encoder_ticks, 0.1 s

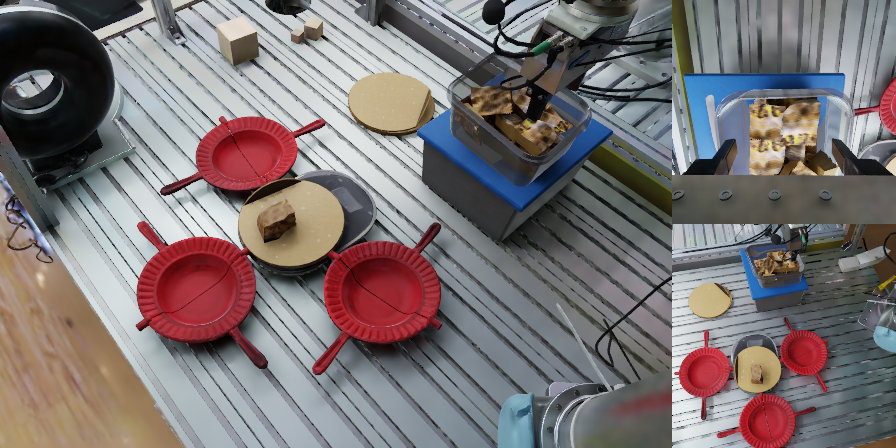R joints -42 -99 97 -87 -89 137, 384 -196 230, 0 0 -100, -3 100 0, 84. Camera 141 399 729, 44 -39 -81, -65 -76 2
1574,917,3151,1057,1030,3611,84

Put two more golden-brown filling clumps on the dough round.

1576,917,3174,1033,1030,3613,86
